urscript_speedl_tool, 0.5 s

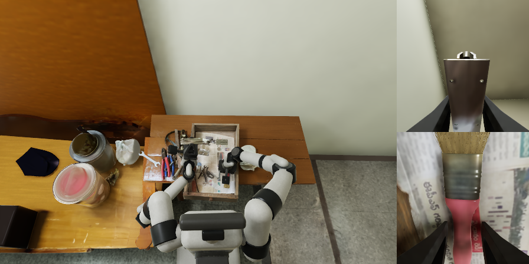R 144 1256 492, 11 99 -4, -98 11 17, 34. L -55 882 496, 13 -99 1, 2 -1 -100, 32. Camera 1278, -2 85 53, 100 3 0

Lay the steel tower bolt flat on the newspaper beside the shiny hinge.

speedl(in_tool([0.001, 0.000, 0.000, 0.00, 0.00, 0.00]), a=5) # right
rq_move(154) # right
speedl(in_tool([0.000, 0.000, 0.000, 0.00, 0.00, 0.00]), a=5) # left
rq_move(255) # left
